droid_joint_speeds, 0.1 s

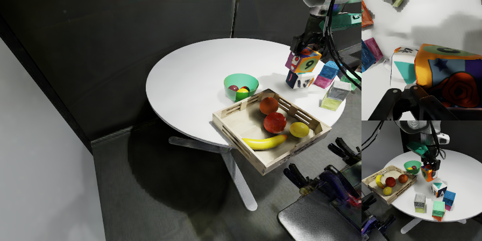R joints 9 25 -28 -116 17 139 -12, 577 -190 166, 2 -1 -100, 28 96 0, 69. Camera 145 538 554, 66 -25 -71, -42 -90 -8

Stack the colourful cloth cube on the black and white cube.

[-0.11, 0.11, 0.01, 0.14, 0.04, -0.05, -0.07, 0.67]
